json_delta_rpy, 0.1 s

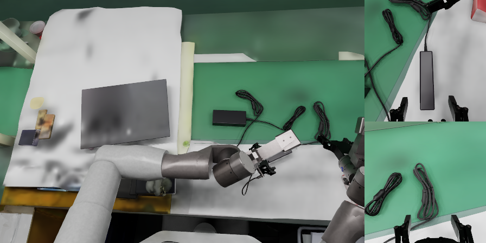R 382 -444 44, 69 -15 -70, -22 -98 0, 70. L 302 -201 74, 24 -54 -81, -90 -44 3, 70. Camera 148 -1 832, 35 11 -93, 4 -99 -10

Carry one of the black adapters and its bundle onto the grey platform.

{"left": {"position": {"x": 0.1, "y": 1.2, "z": -1.4}, "rotation": {"roll": 0.6, "pitch": -0.3, "yaw": 0.1}}}
